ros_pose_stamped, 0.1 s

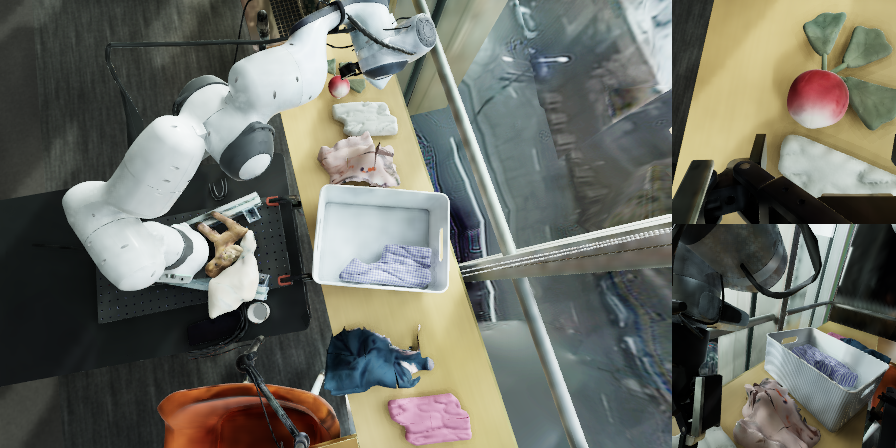R 590 478 173, -36 37 -85, 92 28 -27, 89. Camera 439 -178 1075, 3 20 -98, 99 -14 0
pose: {position: {x: 0.5896, y: 0.4780, z: 0.1733}, orientation: {x: -0.597, y: -0.755, z: -0.036, w: 0.267}}
gripper: {position: 0.0888}

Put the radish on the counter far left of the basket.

pose: {position: {x: 0.5931, y: 0.4790, z: 0.1694}, orientation: {x: -0.597, y: -0.758, z: -0.034, w: 0.261}}
